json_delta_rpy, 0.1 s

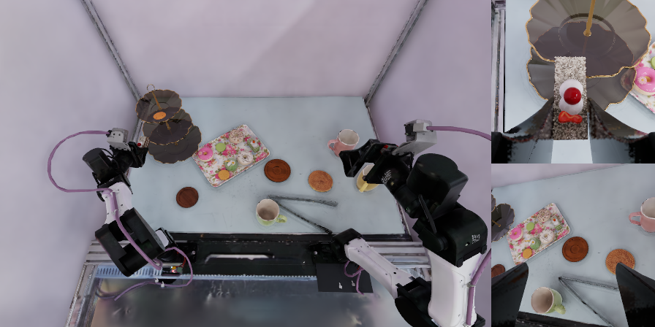R 156 -258 428, 94 20 -26, 12 -94 -31, 84. L 337 419 190, 95 -18 -24, -18 -98 4, 27. Camera -176 9 951, 51 2 -86, 1 -100 -2

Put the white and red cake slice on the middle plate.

{"left": {"position": {"x": 2.7, "y": 0.4, "z": -0.9}, "rotation": {"roll": 0.0, "pitch": 0.1, "yaw": 0.2}, "grip": 0.28}}
